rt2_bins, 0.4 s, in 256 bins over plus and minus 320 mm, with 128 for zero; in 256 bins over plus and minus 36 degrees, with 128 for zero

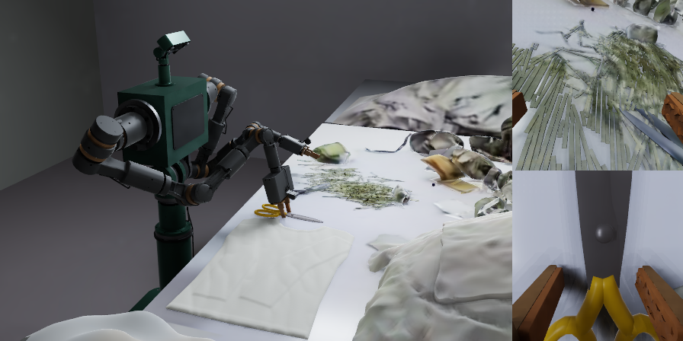R 434 28 14, 27 -2 -96, -9 -100 0, 39. L 435 435 91, 94 2 -35, 12 -96 26, 72. Camera 947 -1675 815, -32 88 -34, 94 34 0

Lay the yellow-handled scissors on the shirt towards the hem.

0 128 128 129 128 127 128 146 128 128 128 128 128 128 0
